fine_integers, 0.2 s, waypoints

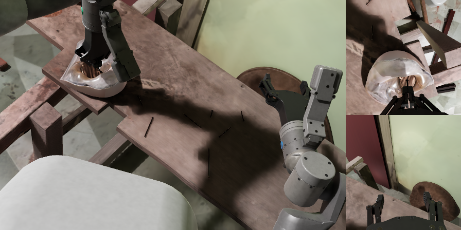R 568 -234 176, 95 13 -30, 13 -99 -1, 72. L 544 159 76, 0 0 -100, -76 65 -1, 1. Camera -5 -7 876, 52 -3 -86, 24 -96 17
56796,-23360,17620,-24544,-1527,-18073,7240,54441,15902,7612,-13042,28561,-79,140

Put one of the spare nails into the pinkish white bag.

56797,-23360,17620,-24544,-1527,-18073,7240,55400,18041,5954,-12552,28779,-75,0
